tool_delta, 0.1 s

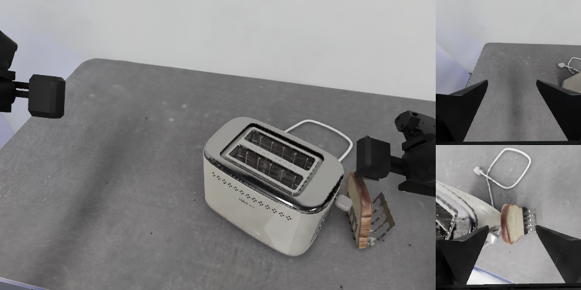R 292 466 355, -23 90 37, 95 28 -9, 86. L -316 348 452, 12 64 76, 99 1 -16, 86. Camera 630, 0 72 69, 100 0 0

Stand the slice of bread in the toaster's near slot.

R500500515500502499500
